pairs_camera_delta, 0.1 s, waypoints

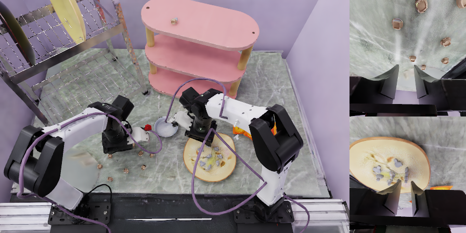R 127 91 985, -1 51 86, 31 -82 49, 24. L -232 113 971, 2 46 89, 15 87 -46, 38. Camera 947, 1 -51 -86

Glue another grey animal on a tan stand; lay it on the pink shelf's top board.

R: position x=+0 y=+1 z=+1 rotation rx=-0.3 ry=+0.4 rz=+0.1 grip=-1 | L: position x=-7 y=+16 z=+0 rotation rx=-3.6 ry=-1.6 rz=+2.3 grip=-1
